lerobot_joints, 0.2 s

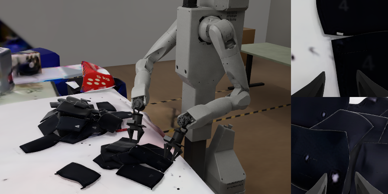R joints -46 -8 85 70 -66 -37 -16, 542 247 91, 31 49 -82, 78 -62 -8, 39. L joints -22 9 15 -104 36 46 -24, 411 438 57, 53 24 -82, 49 -87 6, 44. Torso joints -205. Base. Camera 1032 1757 935, -33 -88 -34, -94 35 0
{"right_j1.pos": -45.8, "right_j2.pos": -8.5, "right_j3.pos": 84.6, "right_j4.pos": 70.4, "right_j5.pos": -66.1, "right_j6.pos": -37.4, "right_j7.pos": -15.8, "right_grip.pos": 44, "left_j1.pos": -22.1, "left_j2.pos": 8.7, "left_j3.pos": 15.4, "left_j4.pos": -104.1, "left_j5.pos": 35.9, "left_j6.pos": 45.7, "left_j7.pos": -23.6, "left_grip.pos": 49, "t1.pos": -205.0, "forward.pos": 0.0, "left.pos": 0.0, "turn_left.pos": 0.0}

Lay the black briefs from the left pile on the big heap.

{"right_j1.pos": -45.9, "right_j2.pos": -8.5, "right_j3.pos": 84.6, "right_j4.pos": 70.4, "right_j5.pos": -66.1, "right_j6.pos": -37.4, "right_j7.pos": -15.8, "right_grip.pos": 43, "left_j1.pos": -22.1, "left_j2.pos": 8.9, "left_j3.pos": 15.4, "left_j4.pos": -104.1, "left_j5.pos": 35.9, "left_j6.pos": 45.7, "left_j7.pos": -23.6, "left_grip.pos": 48, "t1.pos": -205.0, "forward.pos": -0.1, "left.pos": 0.1, "turn_left.pos": 0.0}
